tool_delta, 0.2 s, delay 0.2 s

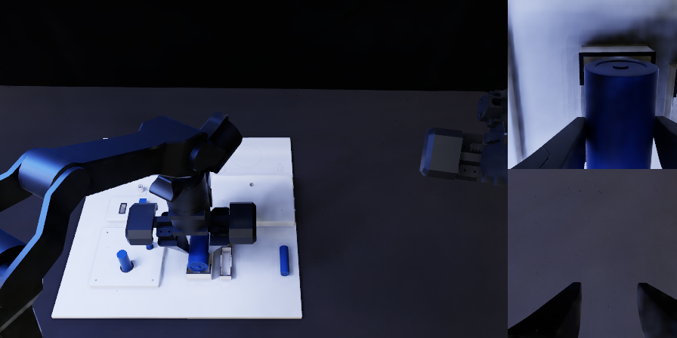R 314 493 441, 13 71 69, 98 0 -18, 27. L -92 651 398, 1 100 4, 100 -1 1, 30. Camera 705, 0 76 65, 100 0 0

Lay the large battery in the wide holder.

R500500500500500500501 L501500516501500500493
